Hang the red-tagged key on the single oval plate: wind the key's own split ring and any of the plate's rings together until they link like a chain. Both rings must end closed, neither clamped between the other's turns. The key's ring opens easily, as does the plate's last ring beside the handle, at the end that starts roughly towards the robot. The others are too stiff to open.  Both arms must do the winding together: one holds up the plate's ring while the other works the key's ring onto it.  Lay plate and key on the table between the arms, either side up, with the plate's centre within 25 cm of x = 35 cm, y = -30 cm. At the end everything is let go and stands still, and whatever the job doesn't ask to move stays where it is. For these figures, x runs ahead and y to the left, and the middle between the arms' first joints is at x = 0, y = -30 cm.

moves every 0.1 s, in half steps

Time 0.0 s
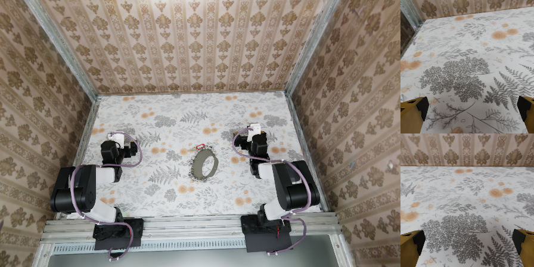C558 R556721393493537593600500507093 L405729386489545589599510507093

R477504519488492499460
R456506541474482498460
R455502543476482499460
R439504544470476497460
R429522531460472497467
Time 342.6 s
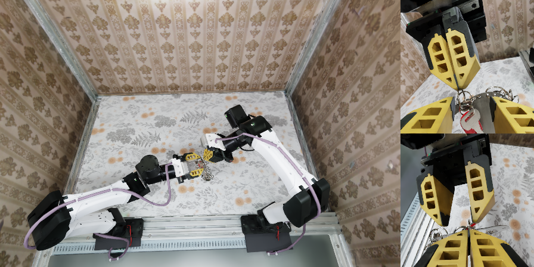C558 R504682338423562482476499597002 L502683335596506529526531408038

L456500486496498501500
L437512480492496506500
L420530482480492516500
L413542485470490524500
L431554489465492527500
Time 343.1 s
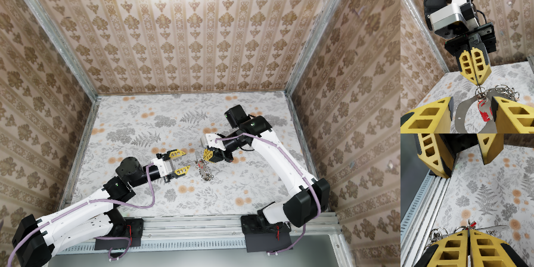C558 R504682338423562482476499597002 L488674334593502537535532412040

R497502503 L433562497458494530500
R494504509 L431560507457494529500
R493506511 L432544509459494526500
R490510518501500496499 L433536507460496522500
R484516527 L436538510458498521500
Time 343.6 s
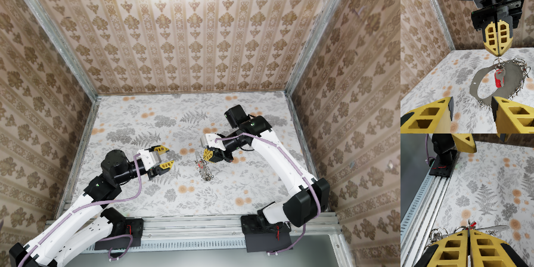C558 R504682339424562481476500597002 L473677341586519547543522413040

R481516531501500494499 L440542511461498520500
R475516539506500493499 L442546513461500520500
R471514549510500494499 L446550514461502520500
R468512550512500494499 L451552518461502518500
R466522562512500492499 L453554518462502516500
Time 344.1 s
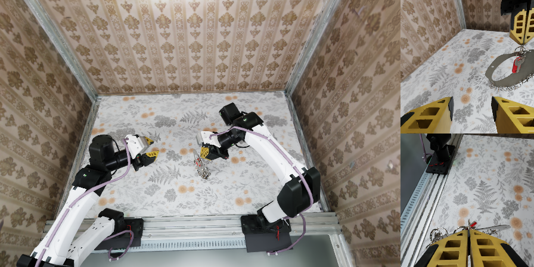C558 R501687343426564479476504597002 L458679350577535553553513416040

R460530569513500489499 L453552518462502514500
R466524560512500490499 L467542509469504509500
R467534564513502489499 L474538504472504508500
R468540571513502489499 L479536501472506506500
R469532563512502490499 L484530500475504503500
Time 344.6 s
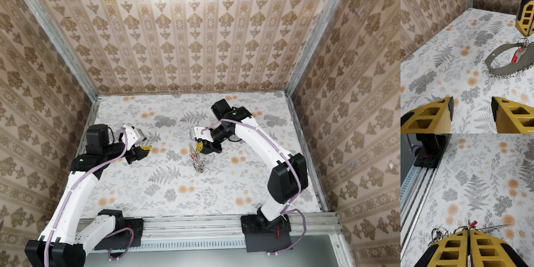C558 R496694353430568480477505597002 L449684357570548553557507418040

R479542567513500489499 L486530499477504501500
R489546567513500489499 L489528493477506501500
R510552572515500487499 L494522492482506500500
R533558573516500485499 L501520488484508496500
R556558568516498483499 L507520479485508495500
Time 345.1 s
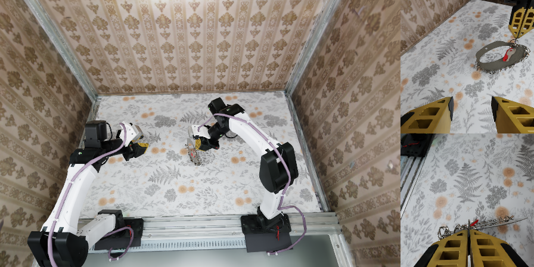C558 R496701360434572480478506597002 L446685360567553552558505419040

R572556563516498483499 L508518481485508495500
R553542545514496485499 L508518481485508495500
R558542532512494484499 L508516481487508495500
R566550525506494481499 L508514483489506495500
R581562522503494478499 L505508489493504496500
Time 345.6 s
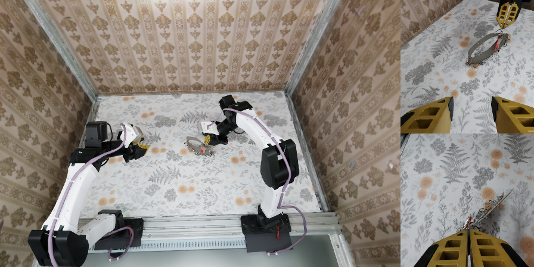C558 R506706369436576487479498598002 L447687358569554548557501418040

R594572521499496475499 L504506493495502497500
R591580514499496475499 L503504497
R588582512499494475499
R576586509499494475499
R567584511499492475499
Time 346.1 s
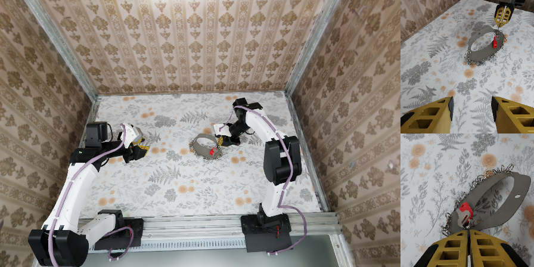C558 R522717373444582489481500598002 L447687357570554546556499417040

R547568509500492480499
R538562513502492482499
R534558512504494484499
R532558511502496484499
R533556509501496486499
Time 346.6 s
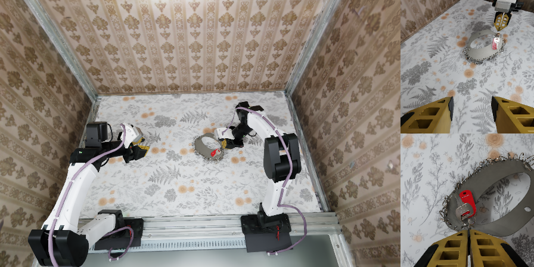C558 R527724374448585489479500598002 L447687357570554546556499417040

R528552511501496486499
R527548508501496486499
R525546508501496488499
R523546505499496487499
R523546505499498487499
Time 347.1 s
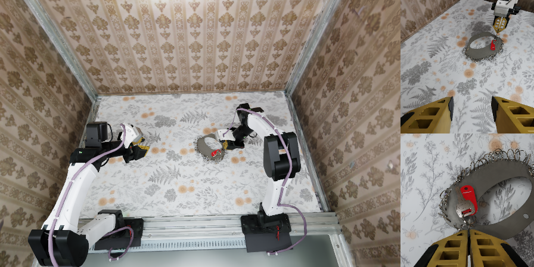C558 R528727374450586490479499598002 L447687357570554546556499417040

R523542505499498487499
R520536502499496487499
R520532502498496489499
R518530502498496489499
R518530502498498489499
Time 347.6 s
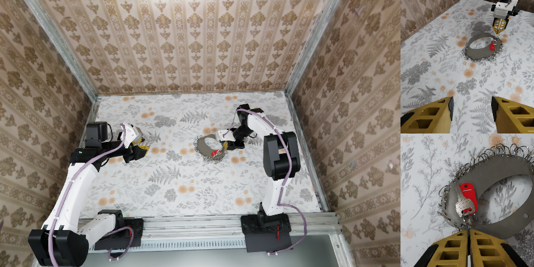C558 R529729375451586490479499598002 L447687357570554546556498417040

R518530502496498489499
R515526499498498491499
R510516500499498494499
R506504499
hold
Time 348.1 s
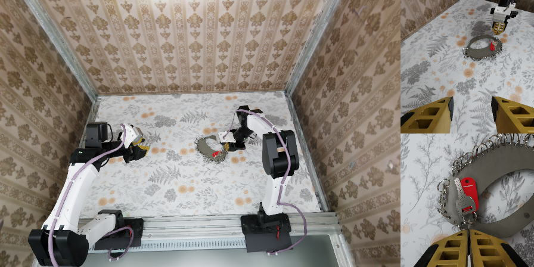C558 R531733375455588489478501598002 L447687357570554546556498417040

hold
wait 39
R500506500
R500512500
R500516500
R502522500
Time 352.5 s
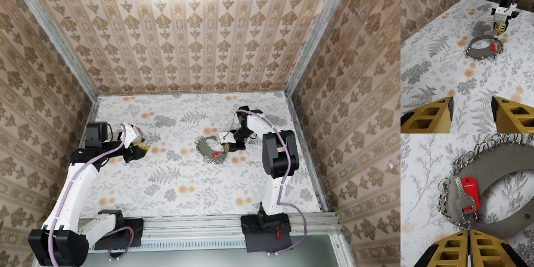C558 R531734374455588488478502597002 L447687357570554546556499417040

R501524504
R502526509
R501528513
R501532513
R499532512
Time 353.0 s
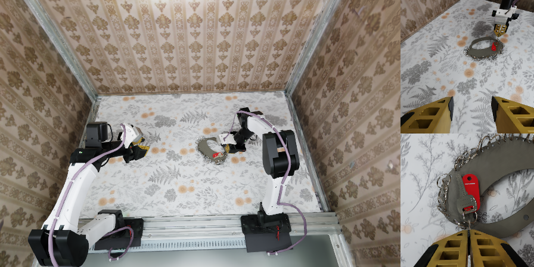C558 R532735373455588488478502598002 L447687357570554546556499417040

R499536512
R499538514
R499534514
R499530512
R499524512
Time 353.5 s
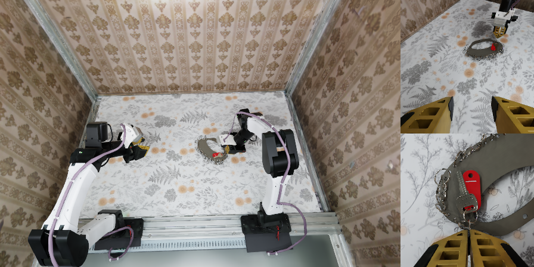C558 R532737374455588488478502598002 L447687357570554546556499417040

R500524510
R500522510
R500524510
R500520508
R499514506
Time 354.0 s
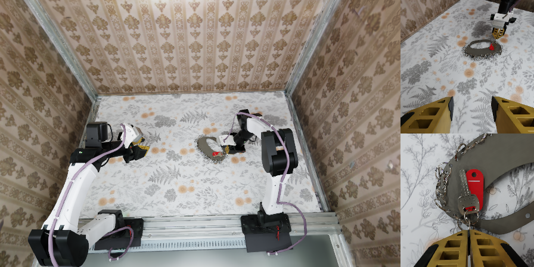C558 R532740375454588489478501598002 L447687357570554546556499417040

R499508504
hold
hold
hold
hold
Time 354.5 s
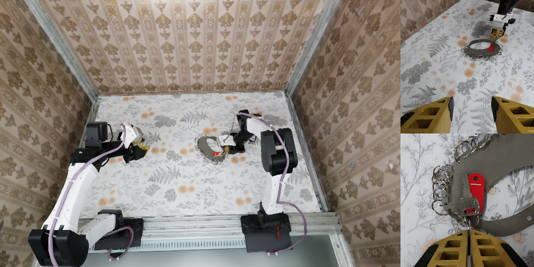C558 R532740375454588489478501598002 L447687357570554546556499417040

hold
hold
hold
hold
hold
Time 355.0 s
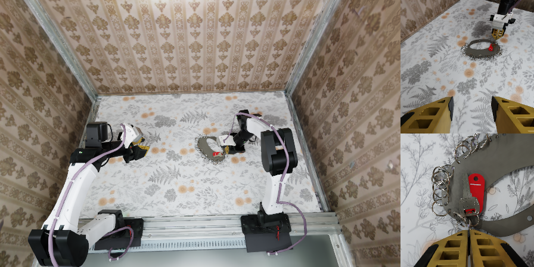C558 R532740375454588489478501598002 L447687357570554546556499417040

hold
hold
hold
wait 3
R502500500500500500519
R502500500500500500519
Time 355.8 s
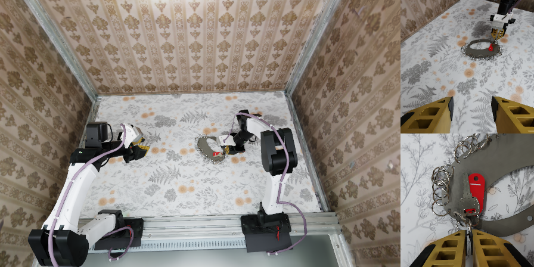C558 R532741375454588489478501598013 L447687357570554546556499417040

R502500500500500500514
R500496500
R500494502
R500494502
R503488503500500500506
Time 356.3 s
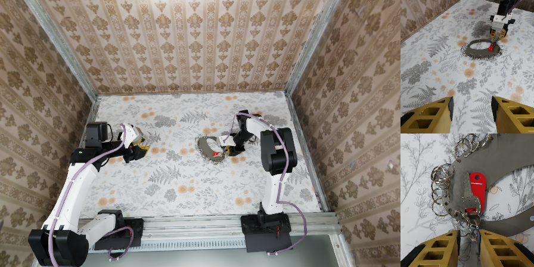C558 R532741375455588489478501597021 L447687357570554547556499417040

R505480503500500500506
R516462504500500500513
R526448502498500500510
R537430498496502499510
R542416497496500499505
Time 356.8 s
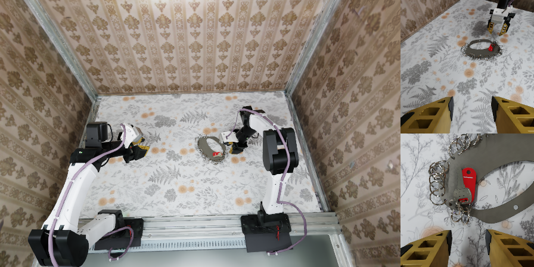C558 R535736378454588490478500598038 L447687357570554546556499417040

R539414490
R534416485
R521436478
R512454476
R505468477
